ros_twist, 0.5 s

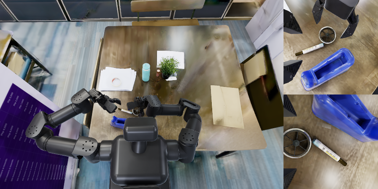R 367 15 68, 7 24 -97, 95 28 14, 106. L 337 162 199, 15 -36 -92, -68 64 -36, 59. Camera -106 0 1255, 46 -2 -89, -3 -100 1

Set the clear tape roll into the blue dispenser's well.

right_twist: {linear: {x: -0.001, y: 0.001, z: -0.001}, angular: {x: 0.01, y: 0.00, z: 0.01}}
right_gripper: {position: 0.107}
left_twist: {linear: {x: 0.000, y: 0.000, z: 0.000}, angular: {x: 0.00, y: 0.00, z: 0.00}}
left_gripper: {position: 0.060}
